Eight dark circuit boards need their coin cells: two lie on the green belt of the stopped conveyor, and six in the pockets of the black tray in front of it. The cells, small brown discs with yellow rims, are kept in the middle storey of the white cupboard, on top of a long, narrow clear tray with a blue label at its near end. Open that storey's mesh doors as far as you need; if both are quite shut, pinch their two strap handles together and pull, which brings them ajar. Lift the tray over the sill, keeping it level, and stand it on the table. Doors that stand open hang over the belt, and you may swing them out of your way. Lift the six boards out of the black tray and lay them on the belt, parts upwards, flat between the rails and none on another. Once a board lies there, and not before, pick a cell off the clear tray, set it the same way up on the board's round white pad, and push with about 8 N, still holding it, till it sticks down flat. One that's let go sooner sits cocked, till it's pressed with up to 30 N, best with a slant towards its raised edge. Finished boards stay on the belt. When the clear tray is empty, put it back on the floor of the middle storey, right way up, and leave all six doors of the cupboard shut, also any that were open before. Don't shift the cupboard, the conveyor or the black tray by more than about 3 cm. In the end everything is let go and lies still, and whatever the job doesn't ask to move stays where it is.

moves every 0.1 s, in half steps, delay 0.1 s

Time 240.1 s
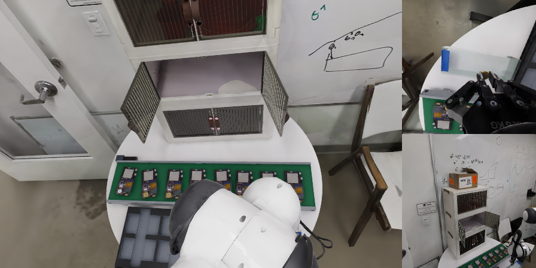C557 R513776318499600500401499487020e493612277

R320458545499456499490
R328458542500458497490
R332458544499458496490
R334458545499458496490
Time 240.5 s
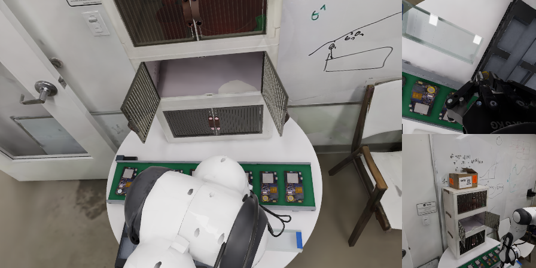C557 R484776327498600500407499464020e477610286

R332460547499458496490
R334462548499458496490
R335464552499458496490
R337466556499458496490
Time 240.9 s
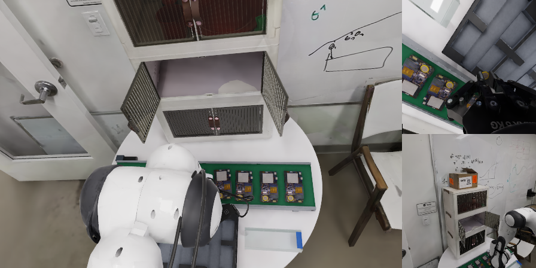C557 R456775335499600501418500443020e460610291

R334468559497458497490
R333472561497458497490
R334476562497458497490
R334482565496456496490
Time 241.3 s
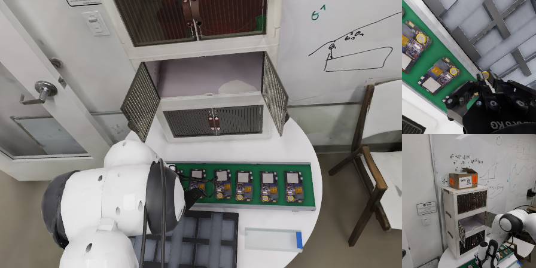C557 R429772343498600501433500426020e446610293

R334488565497456494490
R334490568499454496490
R340492568499456496490e449550512
R346494568499456496490e455558512
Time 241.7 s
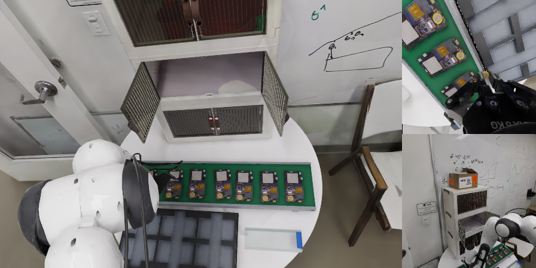C557 R402771351499600500451500413020e434614293

R358494569499460496490
R368494570500462497490
R388506564500466497490
R402518558501470496490
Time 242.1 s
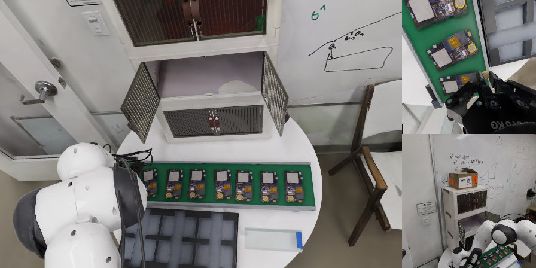C557 R379771359498600500470499405020e427622295

R440526545501480496490
R469530534501488496490
R493518527500494494490
R505504524
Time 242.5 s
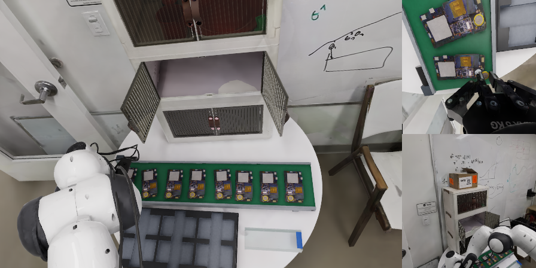C557 R368776362498600500479500402020e421631295

R500500500500500500490
R500500500
R499496496
R497494494
